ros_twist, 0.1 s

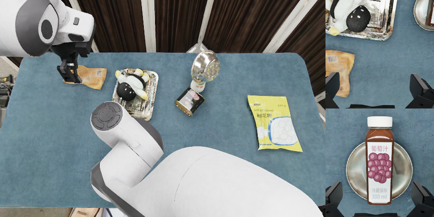R 369 108 123, 0 0 -100, -100 2 0, 85. L 562 247 323, -1 0 -100, -100 0 1, 85. Camera 228 -14 854, 37 1 -93, 5 -100 1

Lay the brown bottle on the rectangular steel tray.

right_twist: {linear: {x: 0.000, y: 0.000, z: 0.000}, angular: {x: 0.00, y: 0.00, z: 0.00}}
right_gripper: {position: 0.085}
left_twist: {linear: {x: 0.000, y: 0.000, z: 0.000}, angular: {x: 0.00, y: 0.00, z: 0.00}}
left_gripper: {position: 0.085}
